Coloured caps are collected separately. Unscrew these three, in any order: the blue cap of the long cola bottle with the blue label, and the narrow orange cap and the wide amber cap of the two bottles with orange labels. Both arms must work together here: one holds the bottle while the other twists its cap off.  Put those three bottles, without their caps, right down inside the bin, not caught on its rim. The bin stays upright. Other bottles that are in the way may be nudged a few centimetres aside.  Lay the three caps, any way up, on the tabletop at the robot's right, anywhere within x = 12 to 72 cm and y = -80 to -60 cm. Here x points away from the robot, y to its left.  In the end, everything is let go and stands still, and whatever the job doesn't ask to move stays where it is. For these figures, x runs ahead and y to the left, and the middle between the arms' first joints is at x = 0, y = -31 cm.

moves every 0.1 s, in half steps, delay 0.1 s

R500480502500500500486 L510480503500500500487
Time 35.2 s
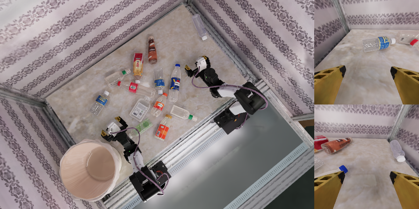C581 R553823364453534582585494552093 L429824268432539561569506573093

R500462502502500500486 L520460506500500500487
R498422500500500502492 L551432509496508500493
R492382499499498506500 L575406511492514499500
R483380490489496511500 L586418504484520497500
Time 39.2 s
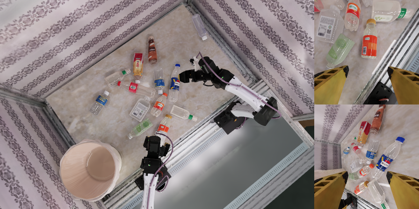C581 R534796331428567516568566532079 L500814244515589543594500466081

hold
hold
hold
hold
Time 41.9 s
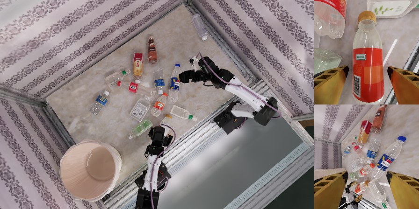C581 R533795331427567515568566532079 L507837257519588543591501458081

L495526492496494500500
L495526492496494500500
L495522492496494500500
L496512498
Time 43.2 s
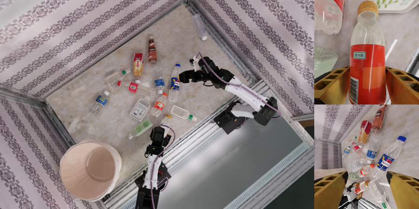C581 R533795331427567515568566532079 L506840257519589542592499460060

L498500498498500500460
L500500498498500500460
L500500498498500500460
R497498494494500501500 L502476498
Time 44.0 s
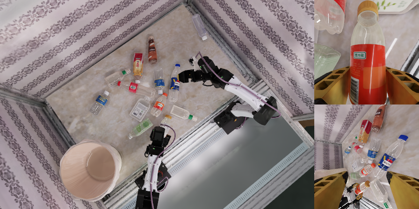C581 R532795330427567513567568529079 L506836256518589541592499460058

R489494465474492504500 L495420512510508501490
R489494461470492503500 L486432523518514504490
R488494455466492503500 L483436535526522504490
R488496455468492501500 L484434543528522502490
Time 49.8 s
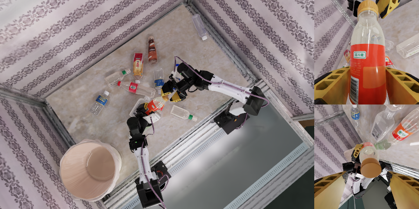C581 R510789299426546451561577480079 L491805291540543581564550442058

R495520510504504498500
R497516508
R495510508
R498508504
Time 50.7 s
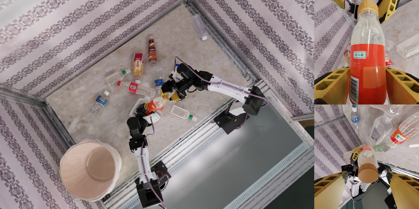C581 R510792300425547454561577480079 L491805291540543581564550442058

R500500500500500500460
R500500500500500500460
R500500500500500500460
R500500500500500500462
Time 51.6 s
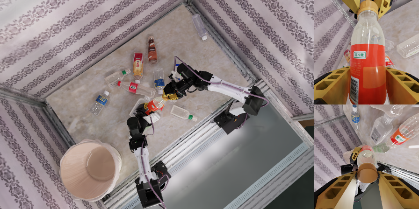C581 R510792300425547454559580486039 L491805291540543581564550442058

R502498500614430570490
R502498500624426575490
R502496500626424577490
R504496500628422579490
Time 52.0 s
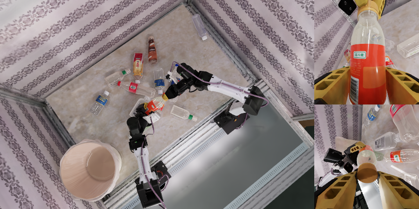C581 R510792301425548455528586543039 L490805291540543581564550442058

R504494500628422579490
R504494500628420579490
R506492501628420579490
R506492501628422579490
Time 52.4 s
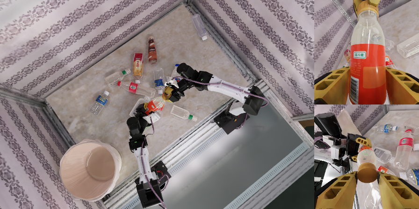C581 R510793301424548455478546586039 L490805291540543581564550442058

R506490499628420579490
R512488499593440558490 L504498500
R516484499557460537490 L504496500
R518484500528478521490 L504496500
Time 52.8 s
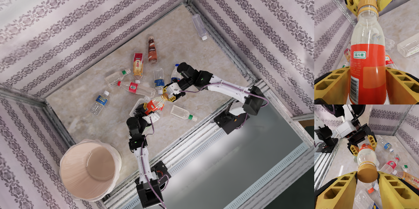C581 R510793302424547455444486582039 L490806291539544581565550442058

R522482498513486511490 L504496500
R526478500505492506490 L504496500
R530476503502494502490 L504496500
R532474505 L502498500
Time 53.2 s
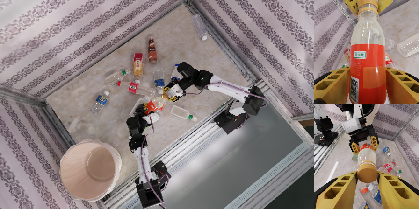C581 R510792302424547455440475576039 L490806291539544581565550442058

R528476502 L502496500
R522474496 L502498500
R517468491498496504490
R515466491497496506490
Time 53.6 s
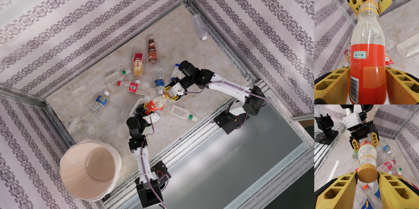C581 R512794304425548455439476576039 L490805291540543581564550442058

R513466493497496506490
R513466493497496506490
R511470493499496506490
R506474495499496506490 L500506498
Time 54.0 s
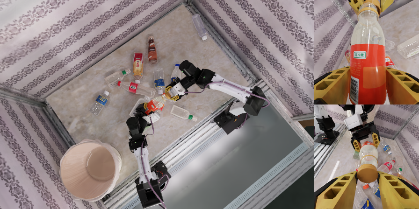C581 R513792303425548455439476576039 L490805291540542582564551442058

R504486496 L498506498
R502496500 L498506498
L498506498
L500506498
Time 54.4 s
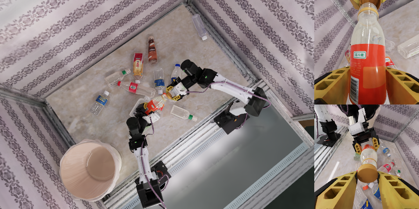C581 R514789303424546453439475575039 L490804291540542582564551443058

L500506498
L500506498
L498506498
L498506498
L498506498
L500506498
L500506498
L498504498
L498504498
hold
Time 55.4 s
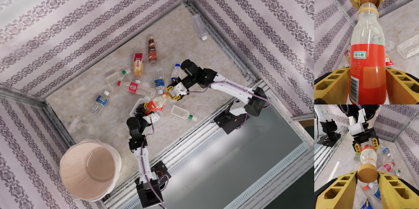C581 R514789303424546453438475575039 L490805291540542581564550442058

hold
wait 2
R505506506502504496490 L485484493498494500490
R511512513503506492490 L471466483496488500490
R521518518505510488490 L456442474496482500490
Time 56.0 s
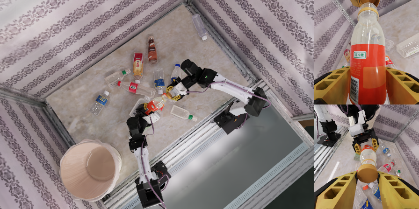C581 R514789303424546453439475575039 L490806290539544580565549441058

R528522523507512485490 L444418469498476500490
R534524525510512483490 L439404469500472500490
R529520517509510487490 L456428478498480500490
R531518517509510487490 L458436472496480498490
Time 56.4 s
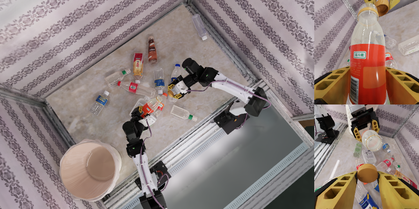C581 R517791306425550457441477577039 L483796285531546584571548448058

R535520517509510485490 L455440466492476497490
R540526522510512483490 L446424457494472497490
R533524515507510485490 L457428466498478500490
R535524513507510485490 L461430462498478500490
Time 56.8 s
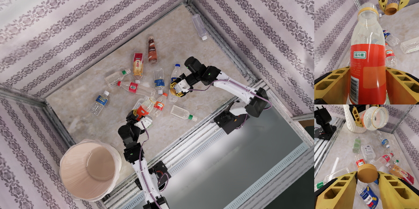C581 R520793309425555462443477579039 L477789280522549585577545454058

R537528513508510483490 L460436456496476498490
R543532518508512481490 L452426448496470498490
R537530513506510482490 L461432460500478500490
R539534511506510480490 L466434457500476500490
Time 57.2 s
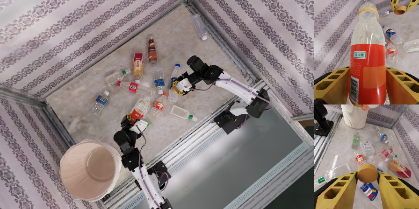C581 R524794312426559467445476580039 L471781274512551585582543463058

R543536514506510478490 L464438451496474500490
R549538516508512477490 L457428440496468500490
R541534512506510480490 L468434453500476502490
R541534510506510480490 L470438447498476502490
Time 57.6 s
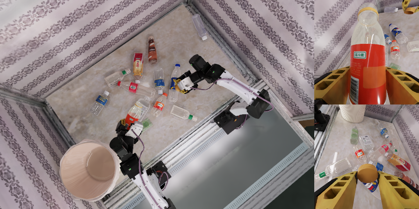C581 R527796315429564472447477582039 L465773267501553585587542473058

R545536512506510480490 L469444441496472500490
R549536516506512478490 L460434432496466502490
R553538517508512477490 L462430426498464504490
R555538517508512475490 L465432423496464504490
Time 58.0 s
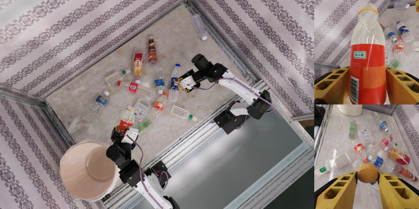C581 R531798318431569477450477584039 L459766259488555583590542485058

R555538515506512474490 L470444427496466502490
R557540517506512472490 L468450425494464501490
R561542517506512472490 L469456423492462499490
R555538513506512474490 L474460431492466501490
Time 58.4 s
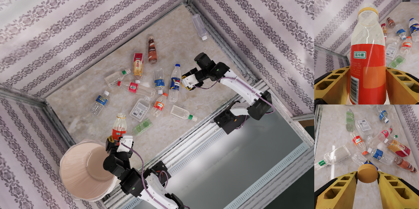C581 R537801322435574484453478585039 L453758248473556578591542501058

R559538513506512474490 L472464429490466499490
R561540515506512472490 L468472425488462499490
R555536513506510474490 L471478437490468499490
R559538513506512472490 L467488437486468499490
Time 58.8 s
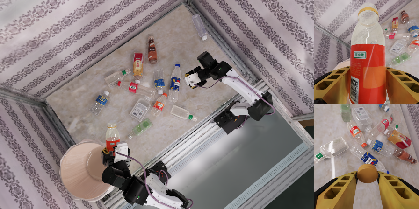C581 R542804326440580490456478587039 L449752237457559569588543518058

R563540514506512472490 L462494430484466497490
R557536509504510474490 L465492443486472499490
R559536513504510474490 L465500439484474499490
R561538513506510472490 L464506435480472496490
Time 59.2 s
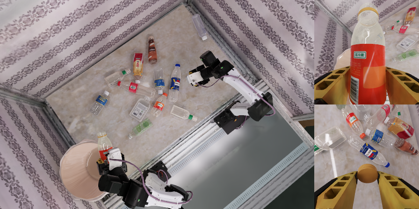C581 R548806330446584496459478589039 L444752227448564557585541532058

R557534509504510474490 L467502441484476499490
R559536509504510472490 L463508441482476496490
R561536509504510472490 L459514436480476494490
R559534509504510474490 L461510440480478496490
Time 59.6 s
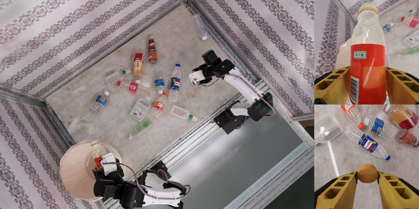C581 R553809334453588501462478590039 L438754218444571543582540541058

R561538509504510474490 L457518442479480492490
R561536509504510472490 L455526442479480490490
R560534507504510474490 L457526442479480490490
R559534509504510472490 L457536444479482486490
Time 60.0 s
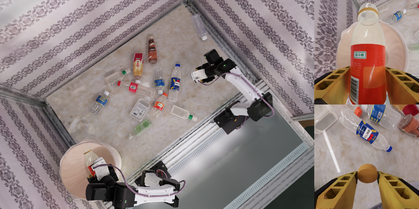C581 R559812337460591506465478591039 L431760210445578529579537548058

R561538509504510472490 L454548450477484482490
R561538509504510472490 L456554452478484480490
R561540509502510472490 L459570460478488476490
R559540511504510474490 L461580466480490476490
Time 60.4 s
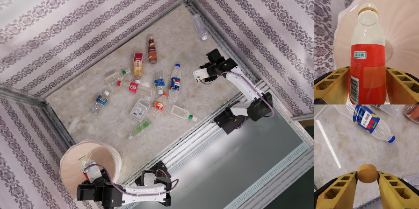C581 R565815340468594510467479592039 L425768204452586517579534552058

R559542513504510474490 L460584470480490476490
R548538506502508476490 L466556479485494487490
R543538512504508478490 L469556485485496489490
R543542516506508478490 L477564490487496487490
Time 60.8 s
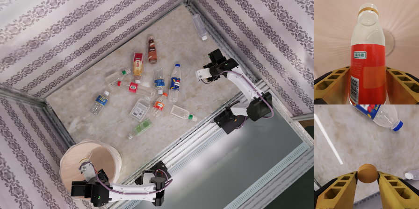C581 R571819341475596512470480593039 L421780200465593508581527552058

R549552518504508476490 L479584492485496483490
R541544514504506478490 L478566494489498487490
R535548515504506480490 L480566496489498489490
R535552513504506480490 L480566496489498491490
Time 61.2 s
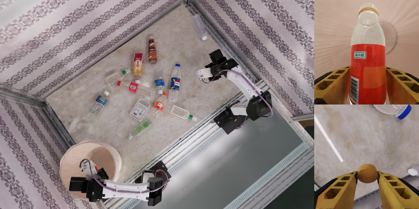C581 R575823343481597515472480594039 L420791199474597502583521552058

R539560513504506480490 L486584499487500487490
R533550511504506482490 L486566497489498489490
R527550510503504484490 L482566498491498491490
R523552510503502486490 L480570500490498495490
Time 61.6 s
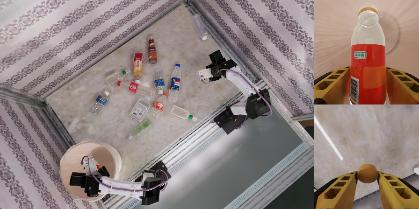C581 R578828345486598516473481594039 L420803200481598498585517550058

R524562506501502486490 L484582503491500491490
R522554504501502488490 L484568503491500493490
R518546504503502490490 L480556502492498497490
R516540503503502490490 L480548502494498499490
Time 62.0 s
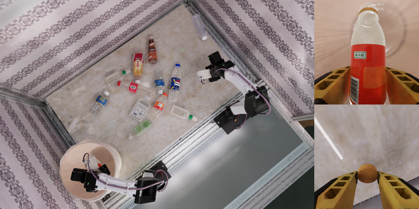C581 R579834345487598516473481594039 L420814200486599494585515550058

R516540501503502490490 L484548503494498497490
R518540500501502490490 L486544501494498497490
R518536498501502490490 L488538501494498497490
R518532498499502490490 L490530499
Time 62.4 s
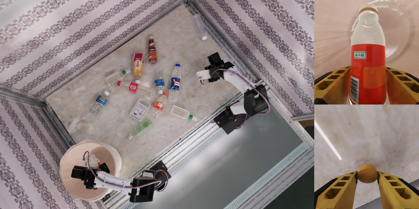C581 R579837346487598517473480594039 L418820201487599493585515550058

R518532498499502490490 L490528499
R518532496499502490490 L492528499
R519532492499502490490 L494528499494500495490
R519530492499502490490 L496530500494500495490
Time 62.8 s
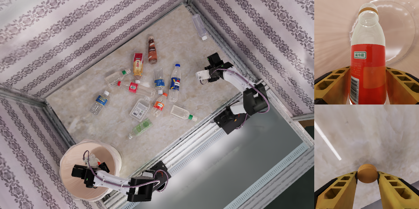C581 R578839346487597518473479594039 L417823201486599492585516551058

R519528494499502490490 L498524498494500495490
R517524493499502490490 L500518496
R519524492497502488490 L498512496
R519522492497502488490 L500510498
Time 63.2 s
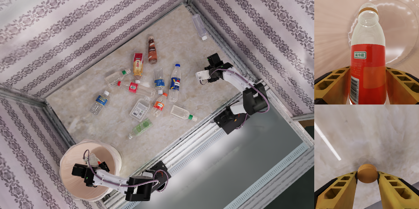C581 R578840347486597518473479594039 L416825202487599491585516550058

R519522492497502488490 L500512496
R517518491499502490490 L500508498
R510510495499502494490 L500504498
R506504499
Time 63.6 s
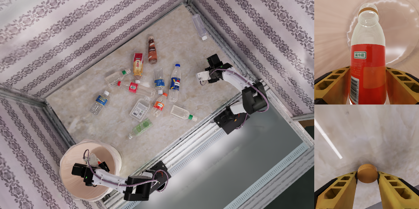C581 R580842346491598517473481594039 L416826201488599490585515550058

hold
hold
hold
R498498500500500502519 L500500500500500500522
R498498500500500502519 L500500500502500500522
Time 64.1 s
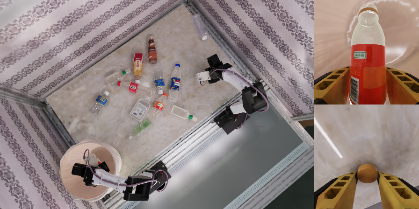C581 R581843345491598517473481594039 L416826201488599489585516550058

R498500500500500500518 L500500500502500500519
hold
hold
hold
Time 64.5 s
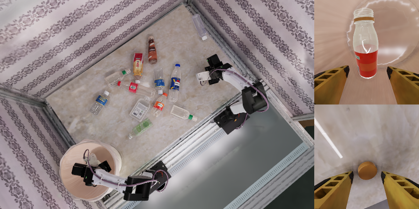C581 R581843345491598517473481594057 L416826201488599489585516550078

hold
R500486502500500500511 L497478506504502502500
R500472504500500500511 L497454510506504505500
R500444504502500500506 L492410519511508513500
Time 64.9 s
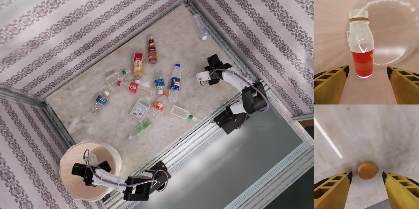C581 R581843345491598517473481594065 L416826201488599489585516550078

R498418504 L493370530517512518500
R495402492498502504500 L501344534522514522500
R496398480494506505500 L515338537522518522500
R495418467487512507500 L527360536521518516500
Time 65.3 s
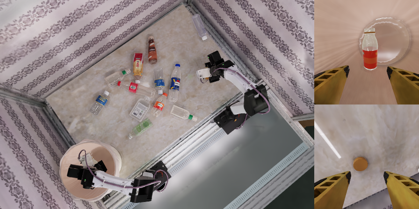C581 R579833348490597520474478594067 L412809204477597496584522549078

R492438457483514507500 L533382533519518512500
R486450453481516508500 L535396533517518510500
R486460459483510509500 L532426525514514505500
R481460462485510513500 L532420527513516509500
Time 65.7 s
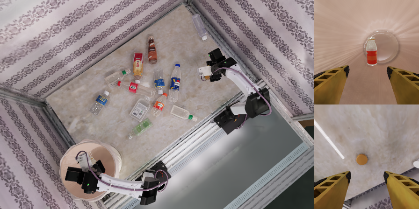C581 R579825346491598516480482596067 L413792208469595505585525547078

R477462464487512515500 L534412529515516513500
R471458461486514517500 L533394535517518518500
R475462468489510515500 L530414529515514515500
R475462468489510515500 L536416529515516515500
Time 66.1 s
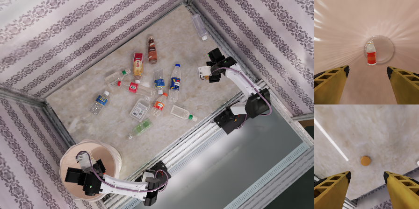C581 R577823344488599512487486598067 L415782211465593511585527545078

R475464468487512515500 L539418532515516515500
R471464465486514517500 L541402538518518520500
R475466470489510515500 L535418531517516518500
R475468468487510515500 L543420534517518516500
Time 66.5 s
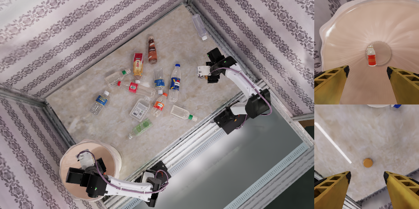C581 R575821342485599509494490599067 L417771215459590518586530542078

R473466468487512515500 L551422539517520514500
R469466465486512517500 L554410549519522518500
R475470468489510515500 L545430538517518516500
R475470468487510515500 L552440543517520512500
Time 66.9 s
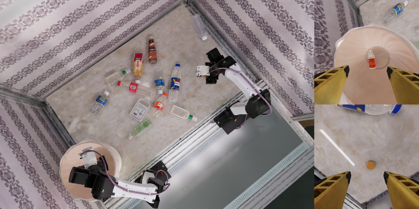C581 R572819339482598506500494600067 L422761220455585527586534537078

R473468468485512515500 L560446549517522510500
R469466465484512517500 L569434562521526512500
R467466465482514517500 L576450567522528506500
R467470463482514517500 L580466567518528502500
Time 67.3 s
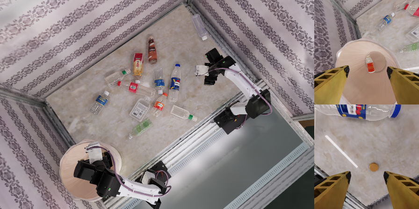C581 R570818337479598503506498600067 L428756229456582536589535529078

R467468463482514517500 L582484567516530497500
R467470463481514516500 L577504565511528493500
R467470463481516516500 L571522558507524489500
R467470465481516516500 L563530560507524487500
